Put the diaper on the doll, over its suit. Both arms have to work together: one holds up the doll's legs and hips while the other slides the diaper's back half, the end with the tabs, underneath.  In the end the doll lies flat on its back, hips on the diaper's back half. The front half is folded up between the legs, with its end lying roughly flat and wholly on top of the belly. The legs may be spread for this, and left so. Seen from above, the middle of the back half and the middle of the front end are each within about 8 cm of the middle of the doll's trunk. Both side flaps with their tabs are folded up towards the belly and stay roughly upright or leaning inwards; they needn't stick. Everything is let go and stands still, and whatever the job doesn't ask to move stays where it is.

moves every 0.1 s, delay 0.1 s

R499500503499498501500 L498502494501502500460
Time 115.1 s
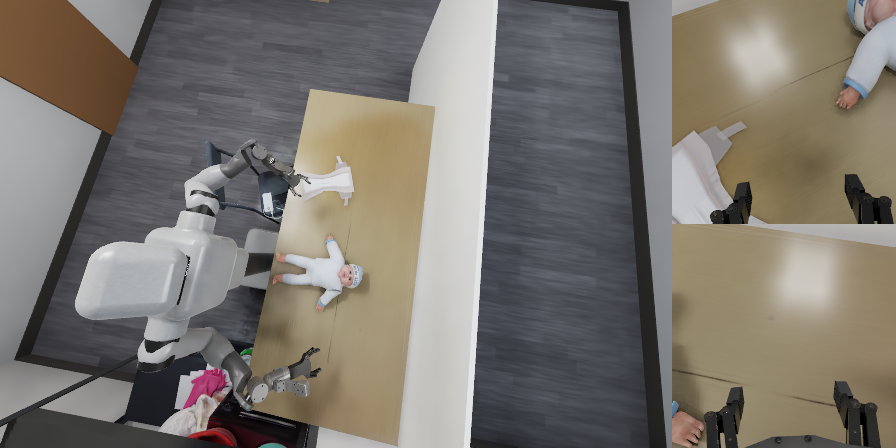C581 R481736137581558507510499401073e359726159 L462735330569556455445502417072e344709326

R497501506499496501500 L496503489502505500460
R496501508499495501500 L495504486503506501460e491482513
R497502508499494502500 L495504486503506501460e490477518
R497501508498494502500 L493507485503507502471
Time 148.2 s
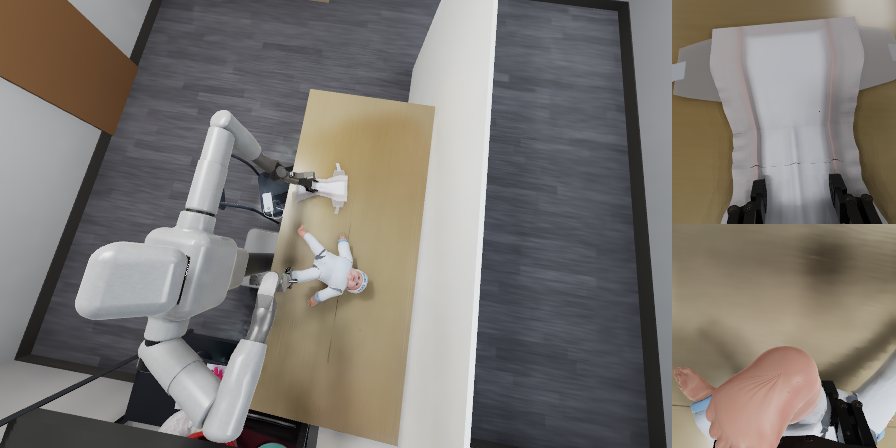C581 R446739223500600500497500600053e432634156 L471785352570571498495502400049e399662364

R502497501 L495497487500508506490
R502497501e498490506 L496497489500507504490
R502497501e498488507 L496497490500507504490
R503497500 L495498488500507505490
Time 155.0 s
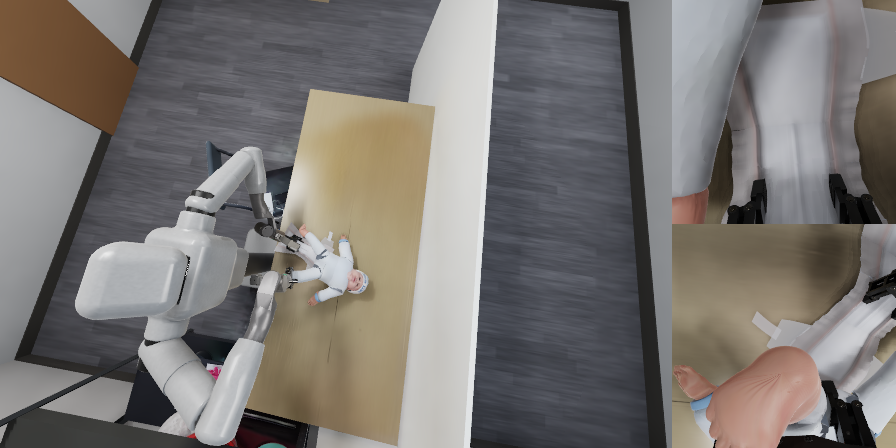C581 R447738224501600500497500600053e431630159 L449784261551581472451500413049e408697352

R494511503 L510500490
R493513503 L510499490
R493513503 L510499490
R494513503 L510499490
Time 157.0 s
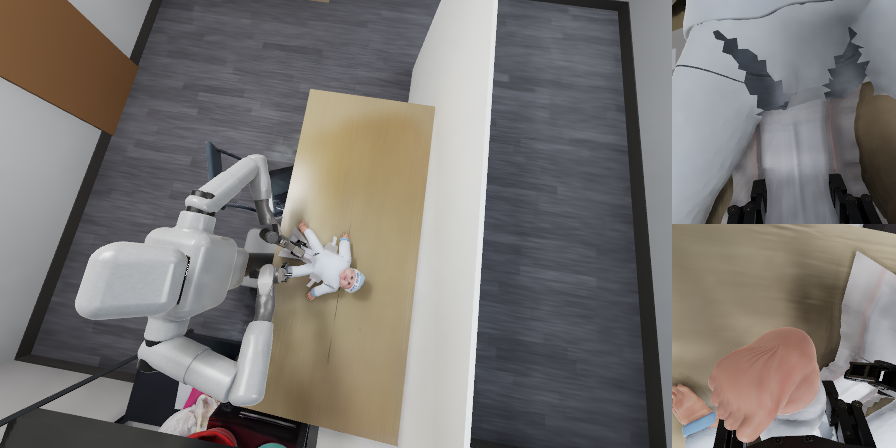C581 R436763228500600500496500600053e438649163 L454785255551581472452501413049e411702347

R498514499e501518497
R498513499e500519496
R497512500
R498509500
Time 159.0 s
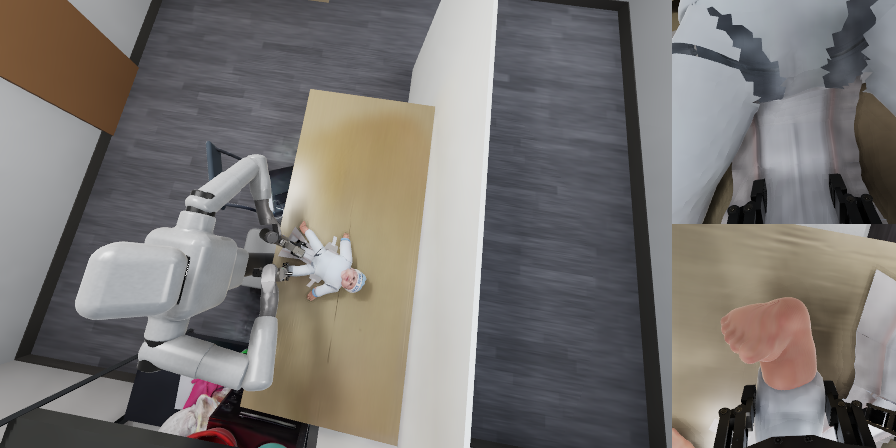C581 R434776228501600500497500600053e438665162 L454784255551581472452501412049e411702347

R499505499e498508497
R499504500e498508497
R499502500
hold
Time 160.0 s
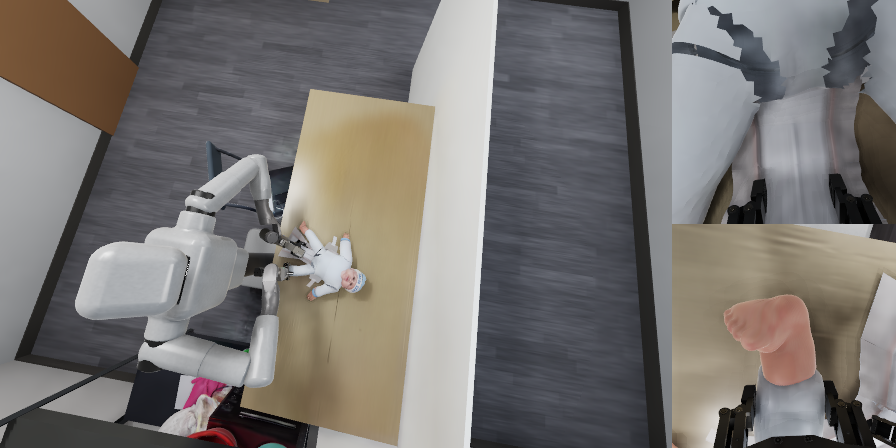C581 R434780228500600500497500600052e437669162 L454784255551581472452500413049e411702347

R500514501
R500510500e497514498
R499505500500500501517e497510496
R498501501500501501517
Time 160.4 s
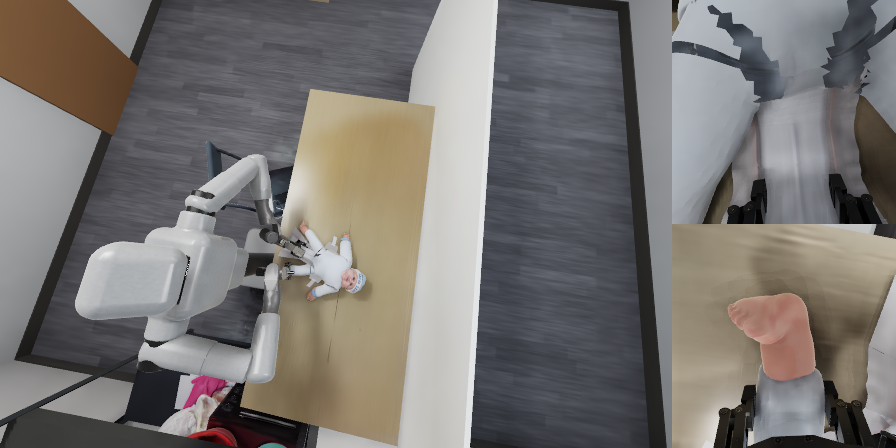C581 R434784228500600500497500600055e437672163 L454784255551581472452500413049e411702347

R500500500500500500513
hold
hold
hold
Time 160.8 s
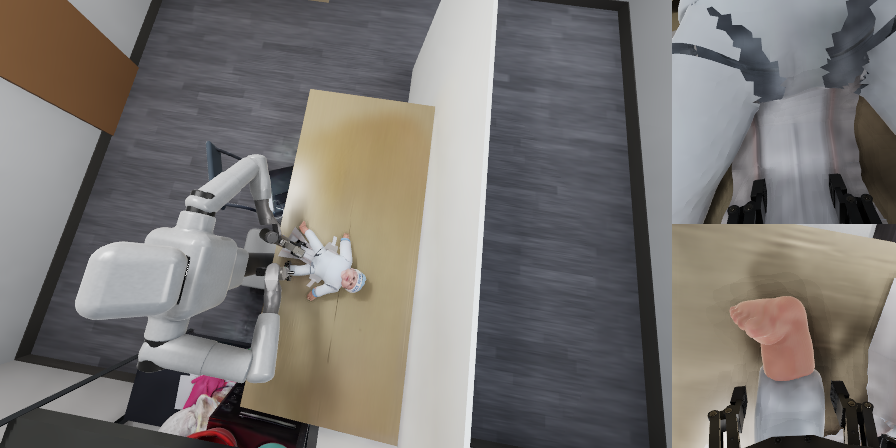C581 R434784228500600500497500600068e437672162 L454784255551581472452500413049e411702347

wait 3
R500494500
R500488500
R500485500
R501485500
R501485500
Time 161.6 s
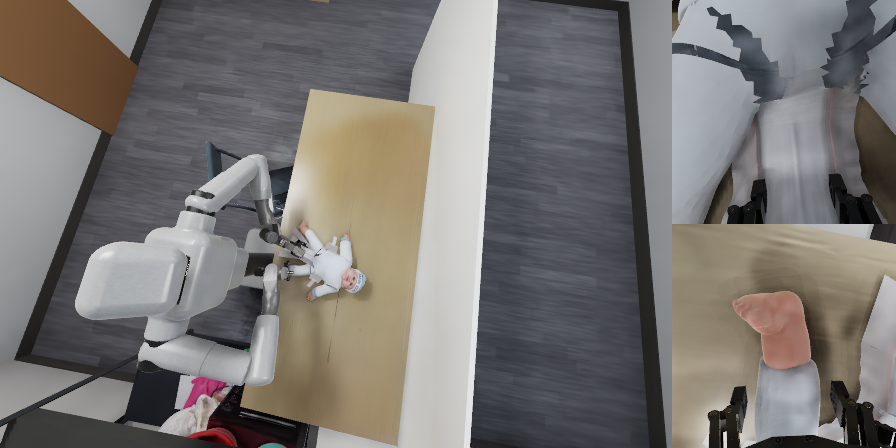C581 R434779228500600500496500600068e437670161 L454784255551581472452500413049e411702347

R501485500
R500485500
R500489500
R502489499501502501500 L500498499502501503490
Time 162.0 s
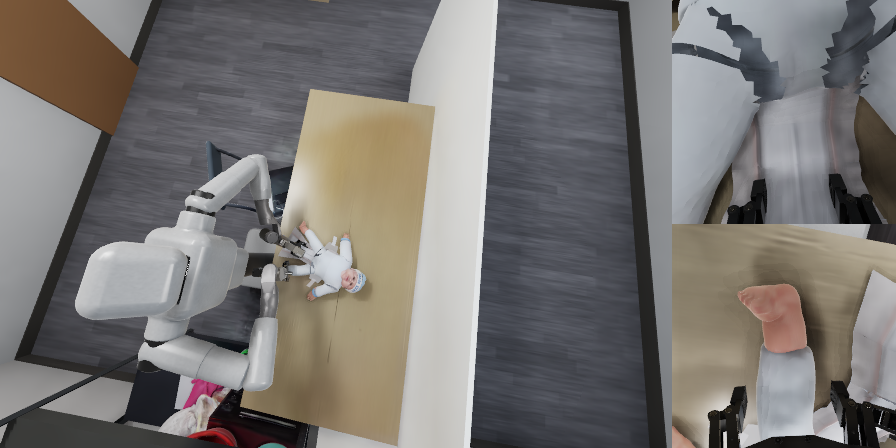C581 R434774228500600500496500600068e437667160 L454784255551581472452500413049e411702347

R502487499501504501500 L501496499504501506490
R503485499501504501500 L505493498504500506490
R502485499502504502500 L506493497503500506490
R502490499504509504500e496491487 L508492497505500509490
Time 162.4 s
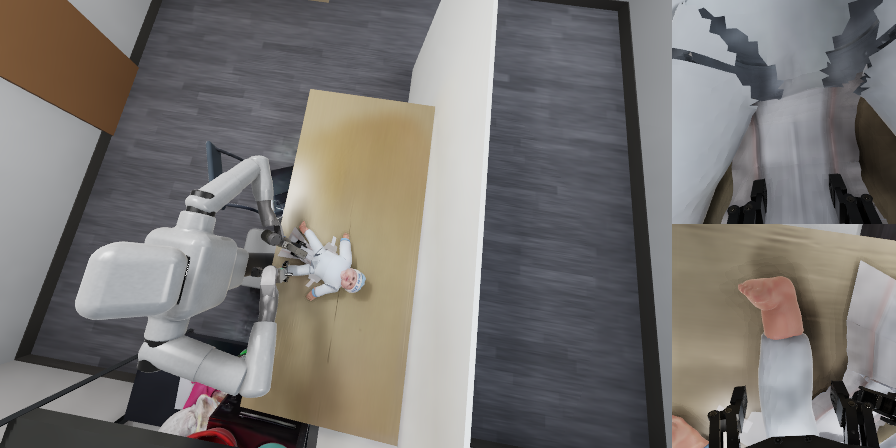C581 R435768228498600503502497600068e436664156 L454784255542588477451500413049e414703345

R501495499507514506500e493497483 L509491496507500512490
R503498498507516506460 L512489495507500512490
R502498498507516506460 L513489494507500512490
R501498500507515507460 L513491494507500511490
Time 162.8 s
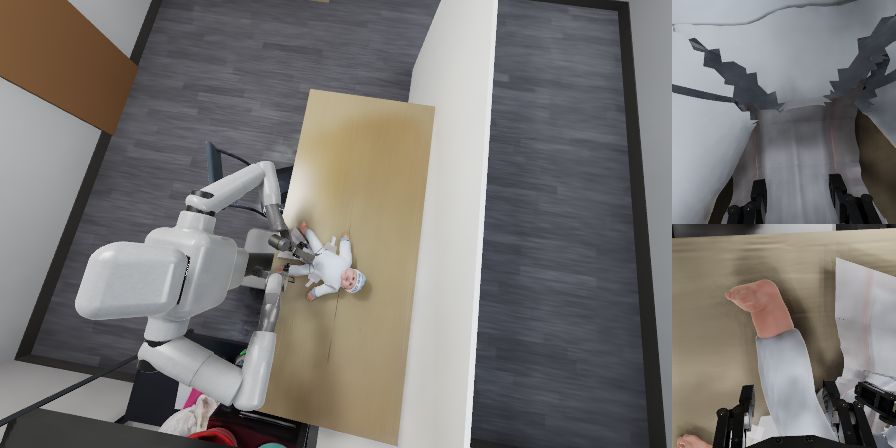C581 R435766228490599514523488597036e433664149 L455781254522597487451499413049e422705338

R501499499506514507465 L513492495507500510490
R502500500504510504477 L511494496505500507490
R501500500504509504493 L511496497504499506490e525487486
R500500500505510504500 L509497498505499507490e530481486
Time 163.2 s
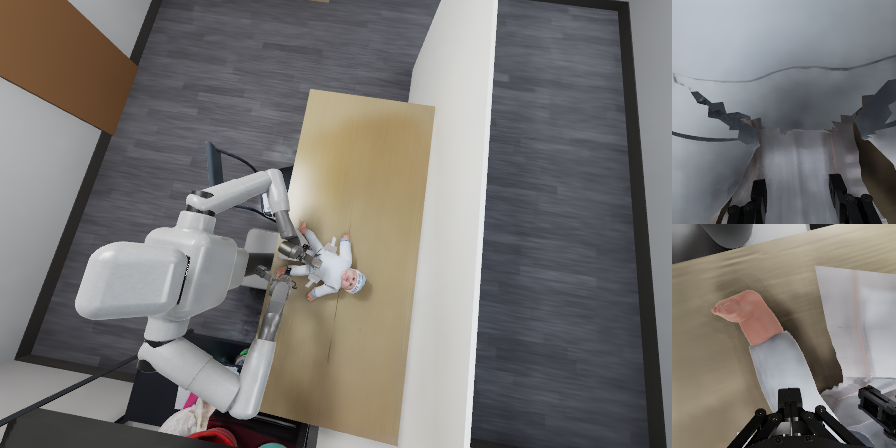C581 R435766228486596523539484591000e429666143 L457779252507600495451499413049e430704330

R501500499505510504500 L512495498506500506490
R500500499503507503500 L510497499504500504490
R500500500502506503500 L509498500503500504490
R500500500503507503500 L506499501504500505490e519483489
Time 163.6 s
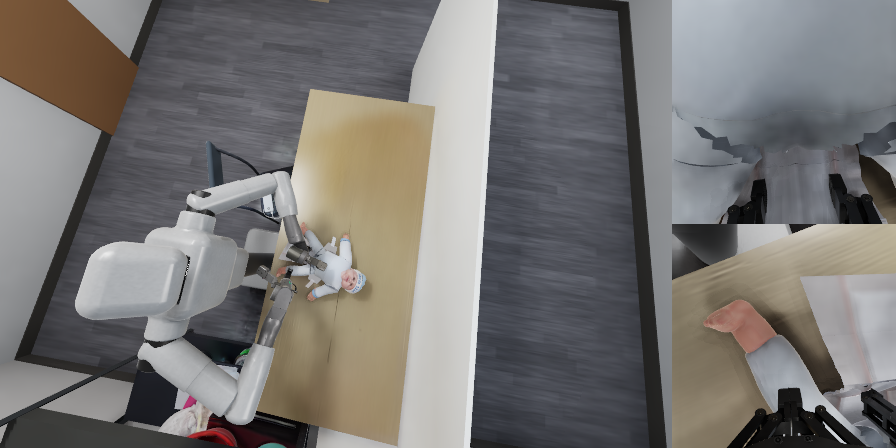C581 R435766228484594530549481585000e426668139 L459778251498600500451499413049e440698325

R502501499503507503500e491510491 L508498500504500504490e520481487
R501501499503507503500e491510491 L509498500504500504490
R500501500503506503500 L507499501504500504490
R500500500504510505500 L506499501
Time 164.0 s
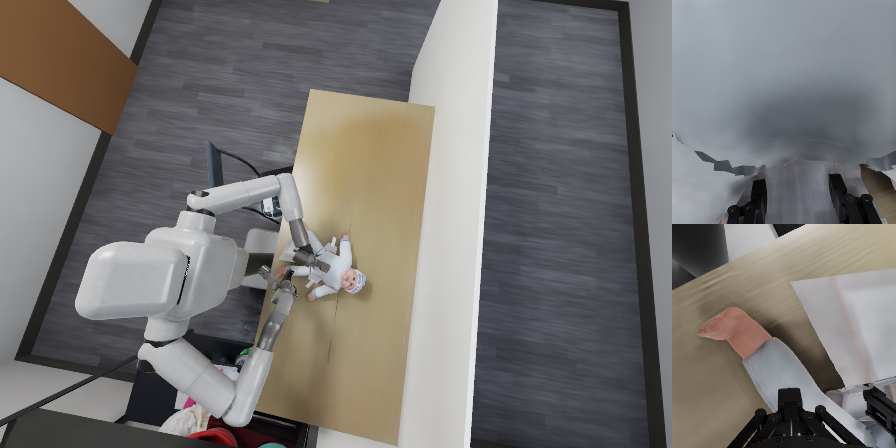C581 R435766228484592536558480579000e423671135 L461777250491599504450499413049e445694321

R501500500506514507500 L504500502
R502501498507516507500 L502500502
R502502498508516507500 L502500502
R502502498507516507500 L502500502
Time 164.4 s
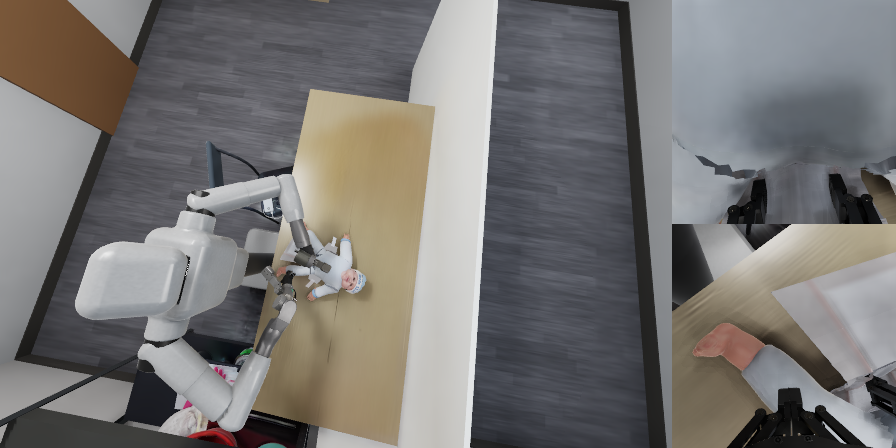C581 R436765228484586549575479563000e417674131 L461777250491600504450499413049e445694320

R502502498507516508500 L502500502
R502501498507516508500
R501502498507516507500
R501502499507516507500e478513489
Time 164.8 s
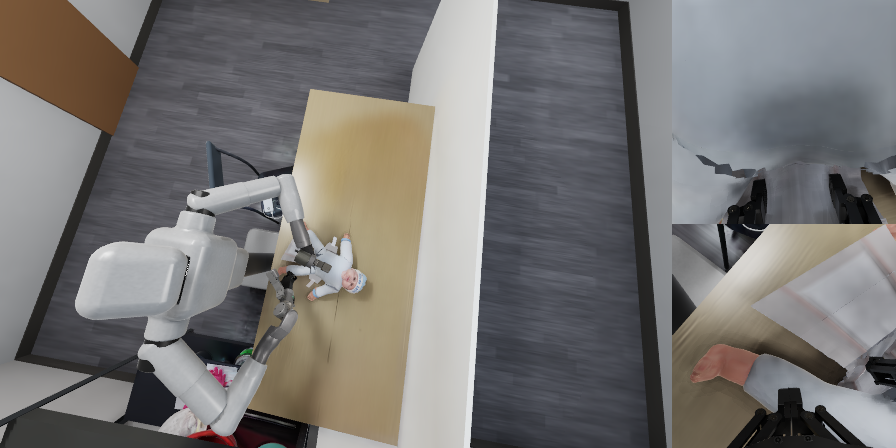C581 R437765228488578561589481542000e410678126 L461777250491600505451500413049e445694320

R500501498507516508500e478513490
R500501499508516508500
R500502498507515507500
R500502499507515507500
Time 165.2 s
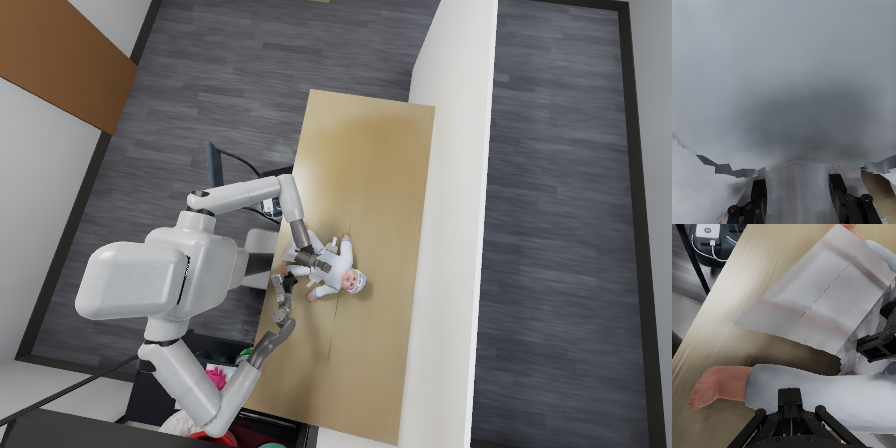C581 R438765228495571571598488518000e402681122 L461777251491600505451500413049e445694320

R500501499508515508500
R500501499508515508500
R501502498507516507500
R499502499504509504500
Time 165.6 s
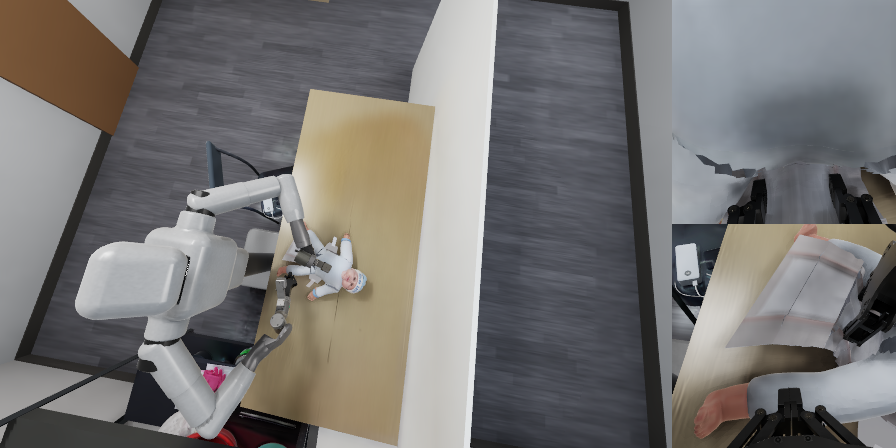C581 R440765228506562578600497494000e397683120 L462777251491600505451500413049e445694320

R497501500
hold
hold
hold
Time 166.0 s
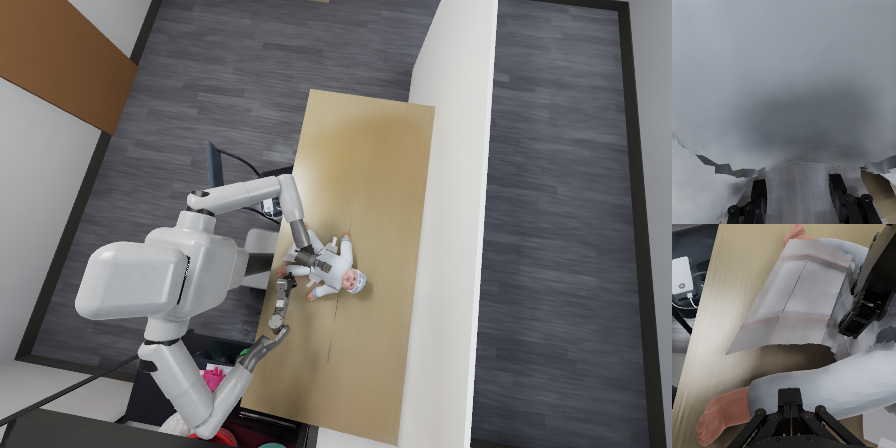C581 R439766227507562579600498493000e395684119 L462777251491600505451500413049e445694320

hold
hold
hold
hold
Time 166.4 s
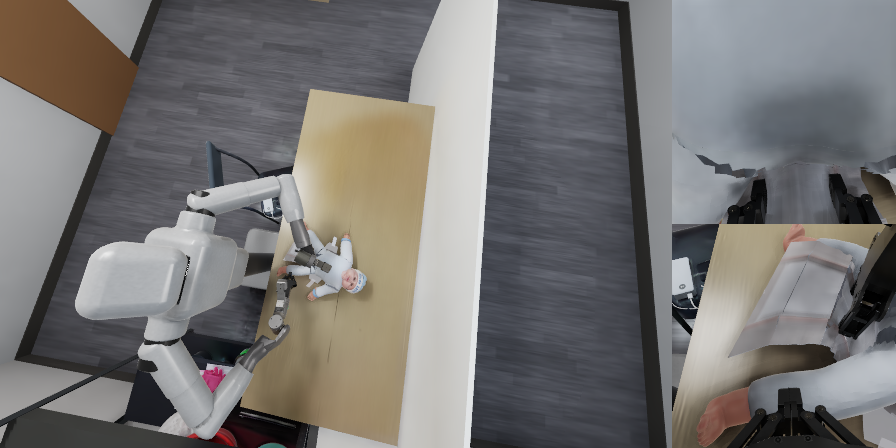C581 R439765228507561579600499493000e395684119 L462777251491600505451500413049e445694320

hold
hold
hold
hold
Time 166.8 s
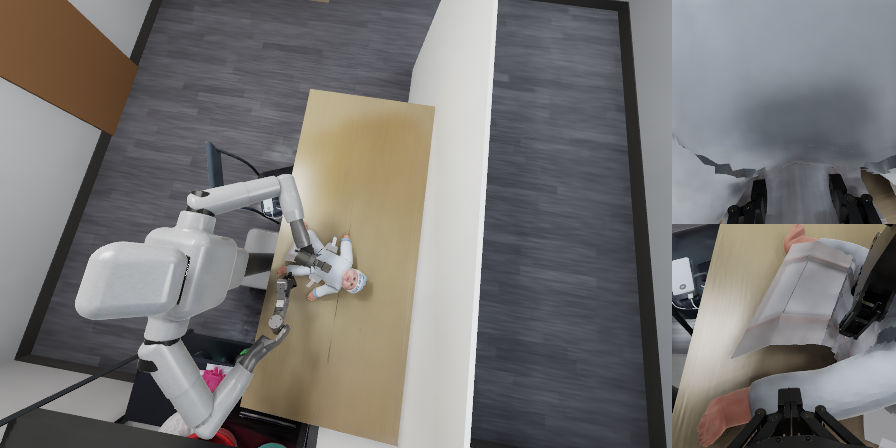C581 R439765228506561579600499493000e395684119 L462777251491600505451500413049e445694320

hold
hold
hold
hold
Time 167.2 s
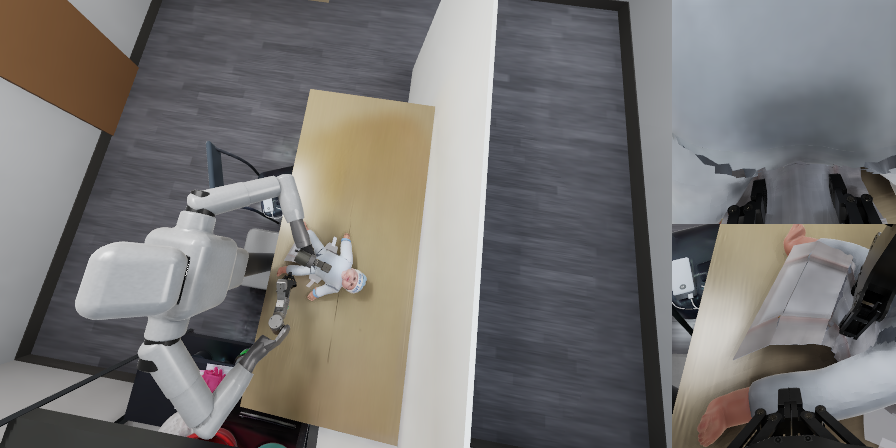C581 R439765228506561579600499493000e395684119 L462777251491600505451500413049e445694320

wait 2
R500504504 L500500500500500500490
R500508509
R500511511
R500512510
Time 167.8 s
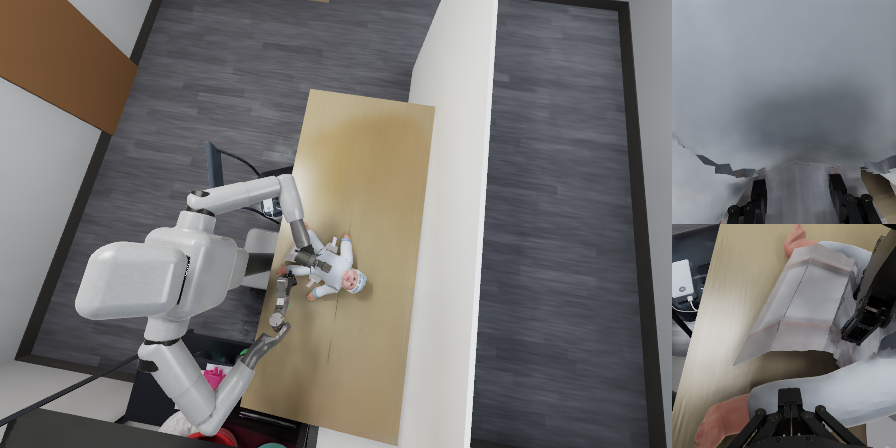C581 R439767231507561579600499493000e396686121 L462777251491600505451500413049e445694320

R500512510
R500512510
R499512510
R499510507
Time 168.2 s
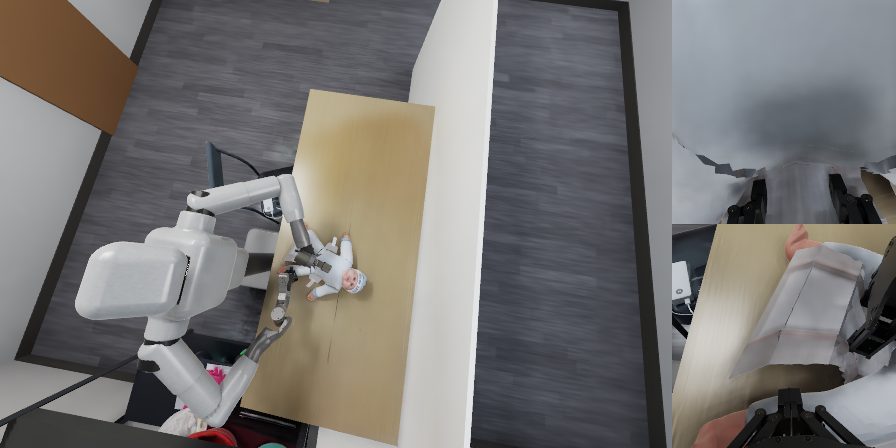C581 R439771235506561579600499493000e399689124 L462777251491600505451500413049e445694320

R500510508
R501511509
R500512510
R500511509
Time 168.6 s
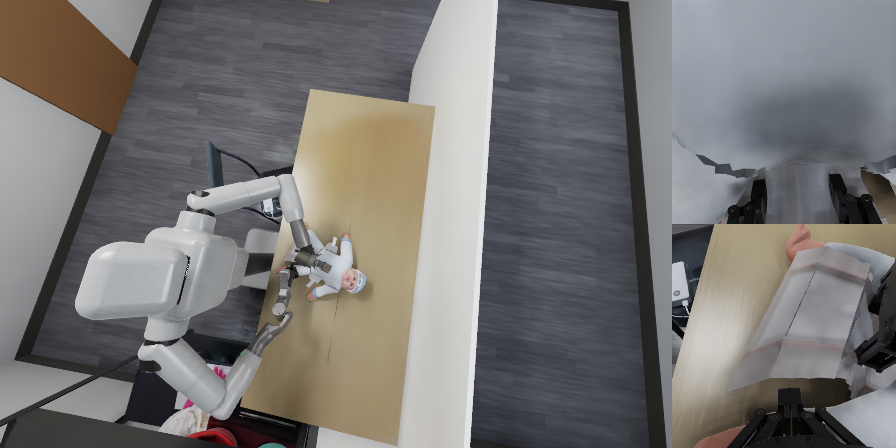C581 R440775239506561579600499493000e401692127 L462777251491600505451500413049e445694320

R500511510
R500511511
R499511511
R500510508
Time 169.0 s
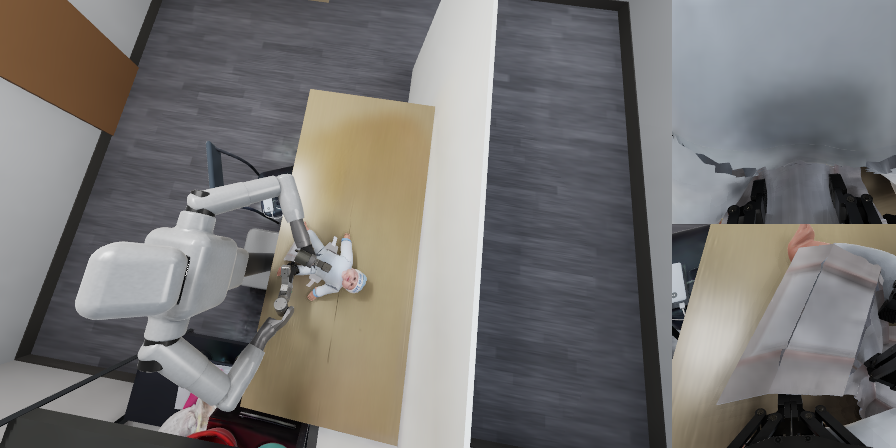C581 R440778244506561579600499493000e402696130 L462777251491600505451500413049e445694320

R501500505502504499500e491508500
R502491502506509498500e482507494
R500489501507509499500
R500489501508510498500
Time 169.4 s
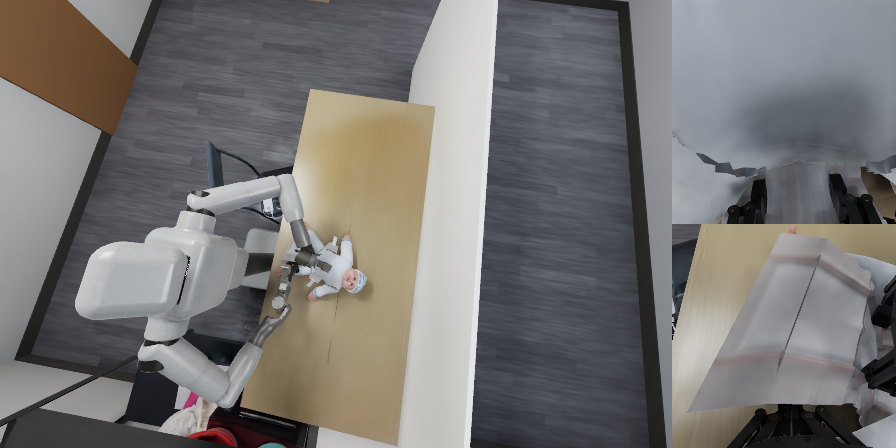C581 R440776245515555582599498484000e398698130 L462777251492600505451500413049e445694320

R502488501510514497500
R499488501512515497500
R498489500512515497500
R499490500511514497500 L500500499500500500514
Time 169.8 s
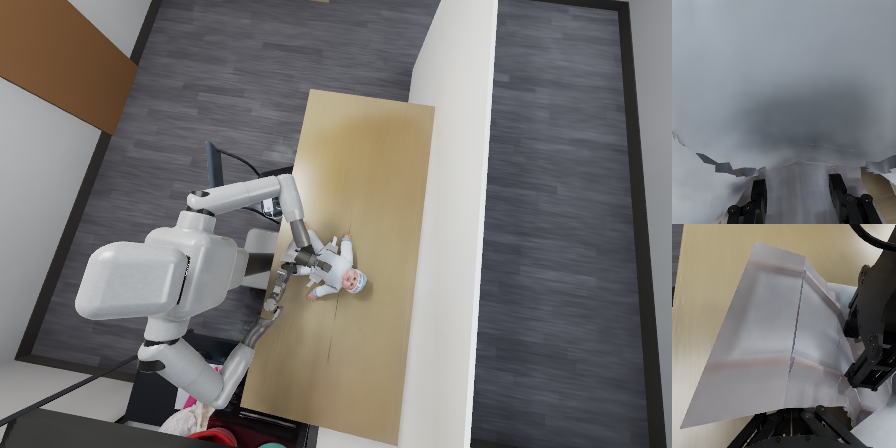C581 R442770246536540585593497462000e391701128 L462777251492600505451500413049e445694321

R499489500511514498500 L500500499500500500510
R498494500507508499500 L500494500499502498506
R497500500e492504501 L501488502498503496500
L501485501497504495500e506478511
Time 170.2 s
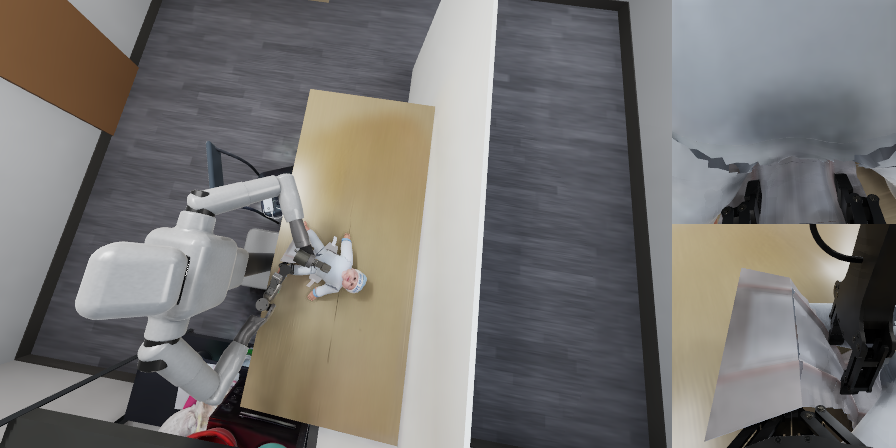C581 R442767246546530583587500452000e386704128 L461775250494600503448500414057e445692322

L501485501497504495500e507474511
R500502499 L503484503498505494500
R500502499 L502488502498504496500
L501489503497504497500
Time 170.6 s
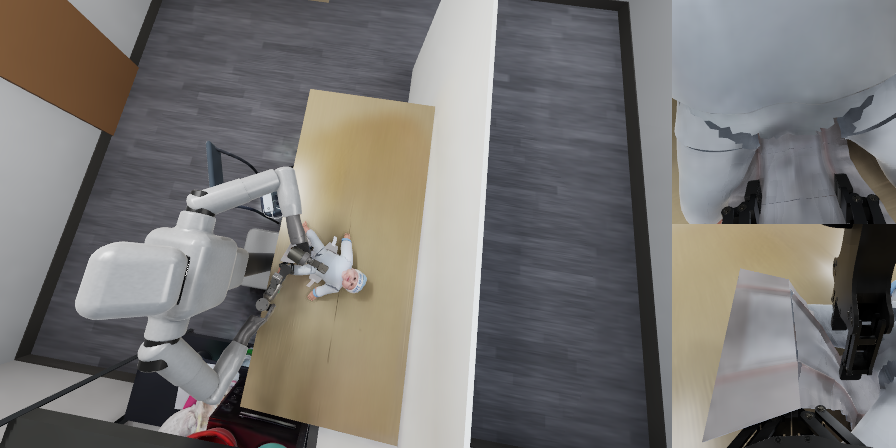C581 R442767246547530583587500451000e385704128 L462770250500600499444500417057e446685326

L503487504497504495500e502478512
L504486505497505495500e502474512
L506485507497506494500
L503489506498504495500
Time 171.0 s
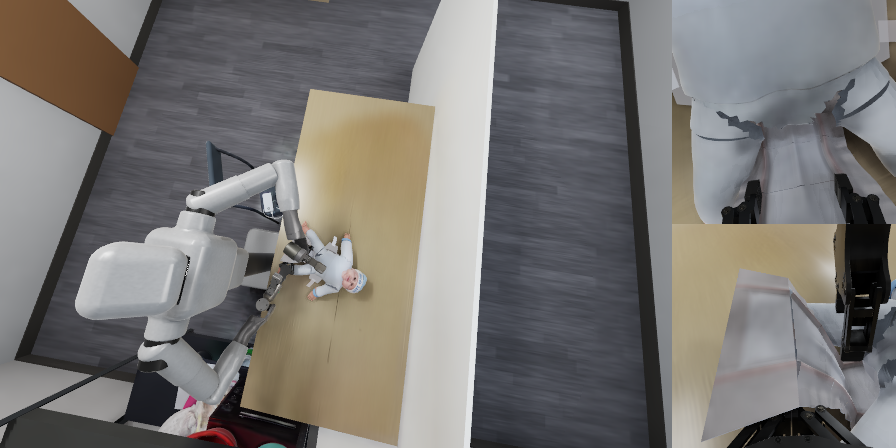C581 R442767246547530583587500451000e385704128 L463764252508600494438500422057e446679330

L503493507498504498500
L507495510499505499500e496487511
L510496514499505499500e496486511
L509497514499505498500
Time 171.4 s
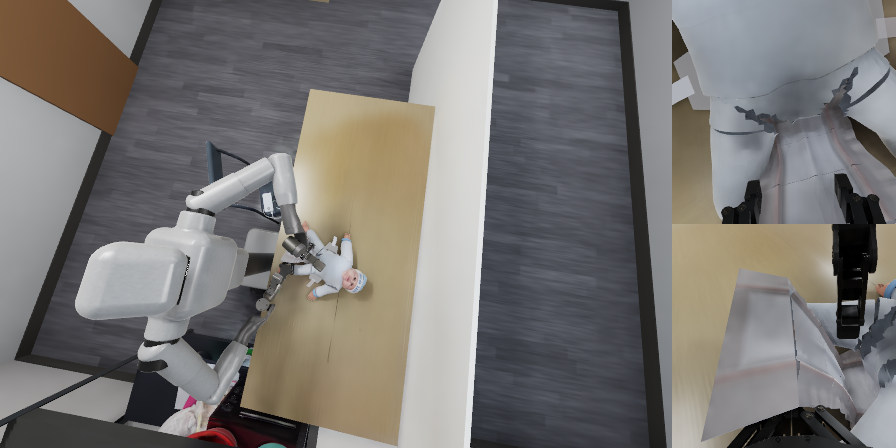C581 R442767246547530583587499451000e385704128 L465762255509599490432499426057e443676335

L508497514500504499500
L507497513499505499500
L509497511499504498500
L506498512499504500500
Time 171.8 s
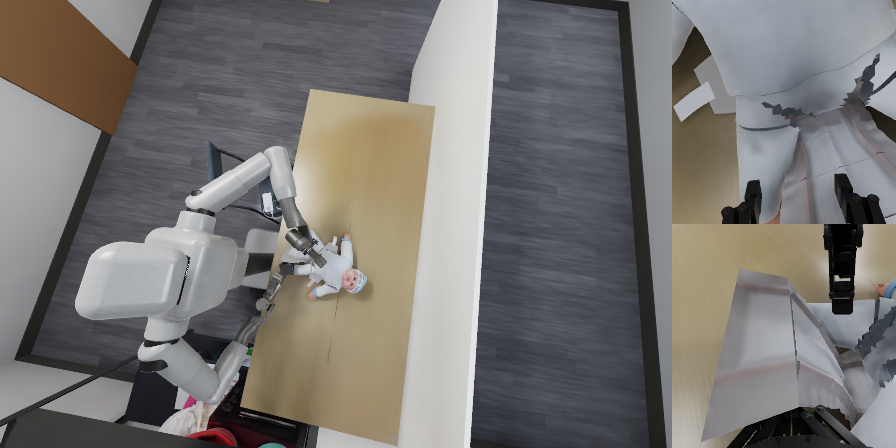C581 R442767246547530583587499451000e385704128 L469761260511599489428500431057e440673340

L506499512499505500500
L509499514500504499500e494490509
L508499514499504499500e495488508
L510498515500504499500
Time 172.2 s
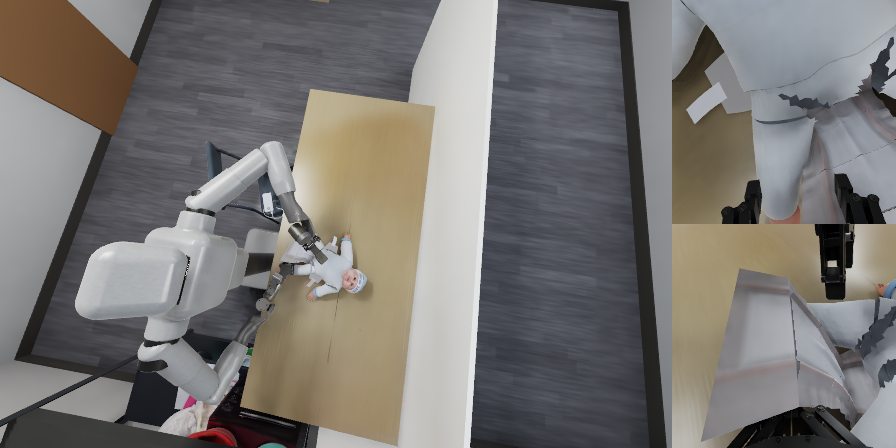C581 R442767246547530583587499451000e385704128 L471760264511598485422499437057e437672343

L508499515500504499500
L508499513499504499500
L506499511
R504498498 L507500510500502499500e498488503
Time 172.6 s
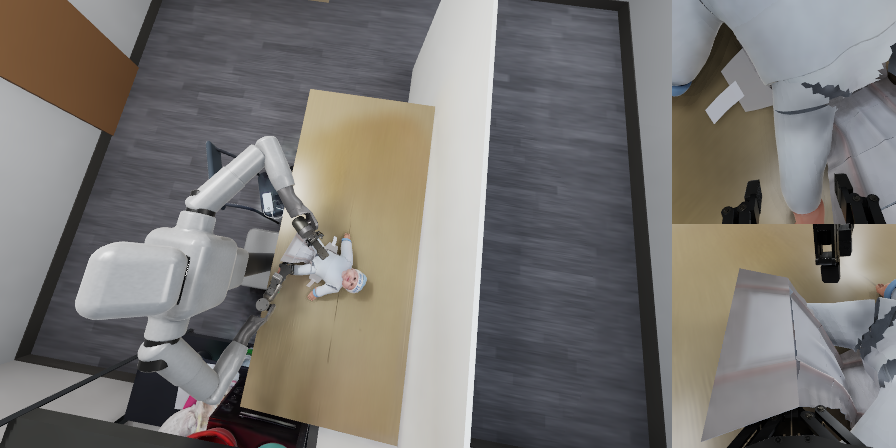C581 R442767246547530583587499451000e385704128 L474760269511598484419499441057e435669346

R507495496 L509500510499505499500e499485503
R510493495 L512500513499505499500
R511492495 L512501514499504498500
R511492495 L511501513499504498500
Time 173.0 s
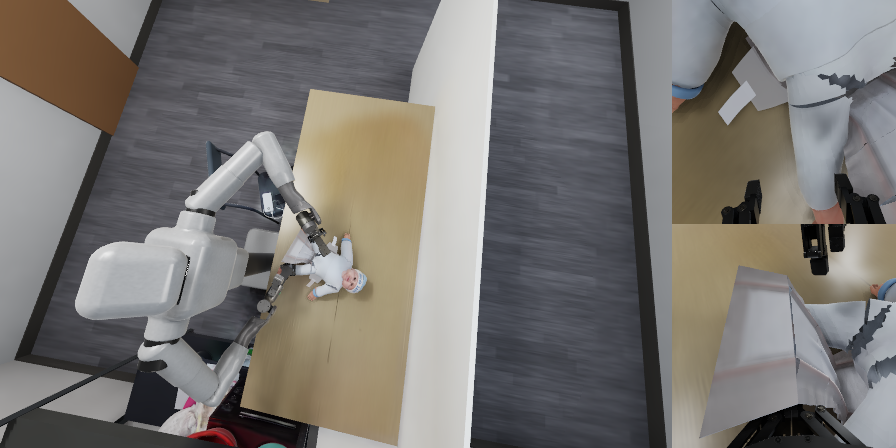C581 R445766244546531583587500451000e385703127 L478760273512598481415500448057e434665348

R511492495 L510501512499505499500
R508493497 L508500509500503500500e500490501
R509493496 L506501506500503500473e502490499
R510493495 L506501503499506499473
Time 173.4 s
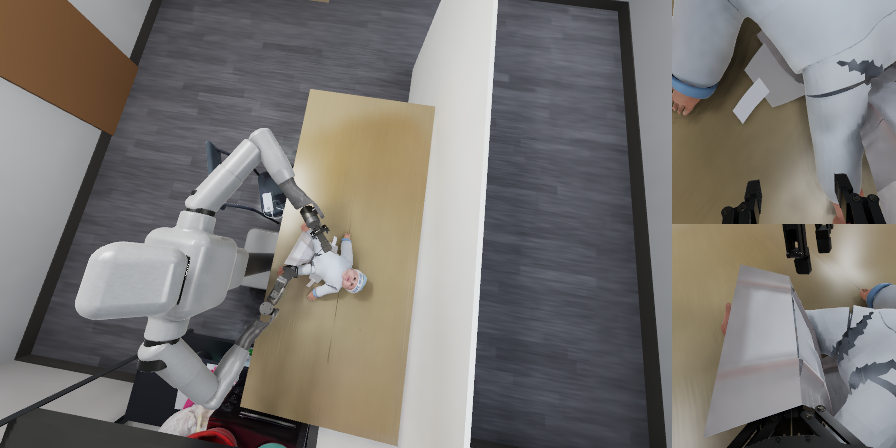C581 R448764242546531583587500451000e386701126 L481760276511597479411500454048e433663349

R513492493 L505502503498507499483
R513492493 L505503503498506500500
R514493493 L506503503499506500500
R510495495 L505502502500504500500
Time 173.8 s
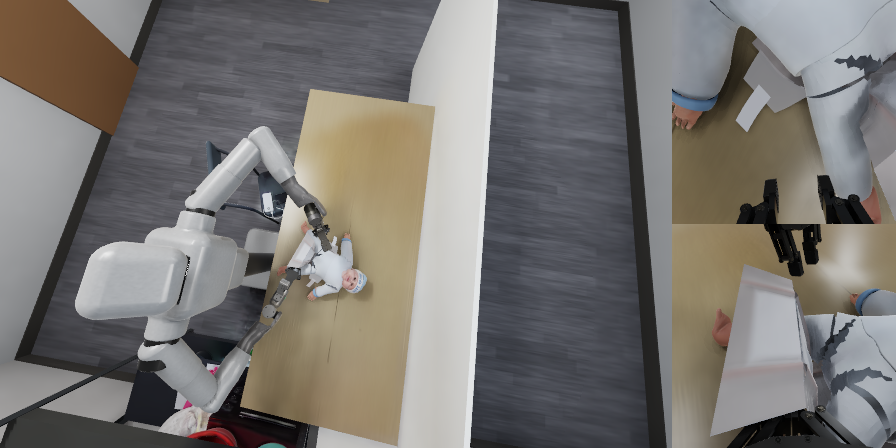C581 R453762239546530583587500451000e387699125 L483761276509597476407499463032e433661348

R510494494 L504502501499504500500
R511494493 L505503501498506499500
R513493492e498498498 L506504501499506499500
R513493492e497499498 L505504500499506500500
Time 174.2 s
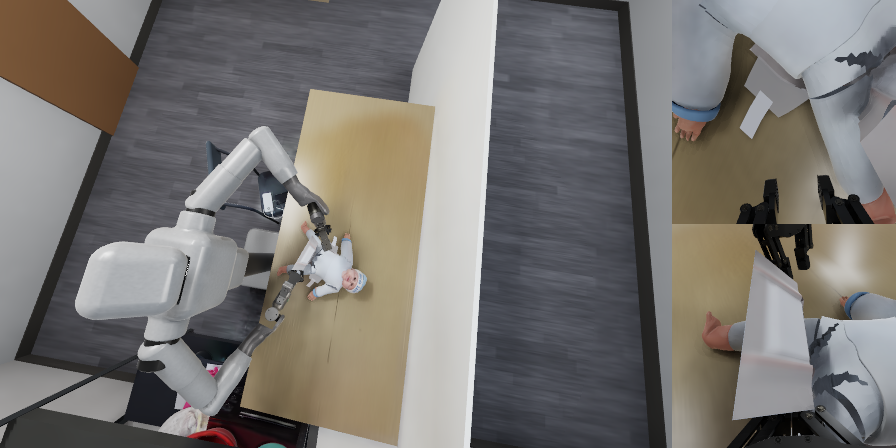C581 R457760237546531583588499452000e387698124 L485762276508596473404499471032e434660348

R512493492 L505503500498507500500
R509495494 L504502501499505500500
R509496493 L505503501499504500500
R511496492 L506504499499506500500
